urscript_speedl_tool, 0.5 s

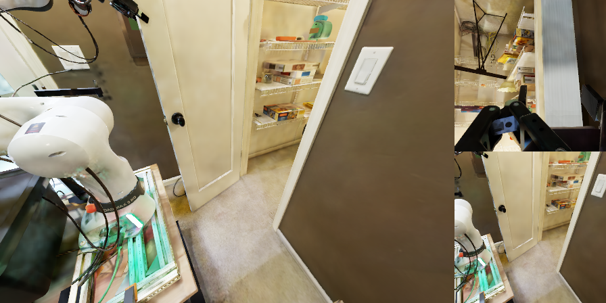R -321 -80 747, 63 57 52, -64 1 77, 60. Camera 1222, -1 59 81, 100 1 0

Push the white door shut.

speedl(in_tool([-0.006, -0.127, 0.010, 0.24, 0.00, 0.17]), a=5)
rq_move(75)
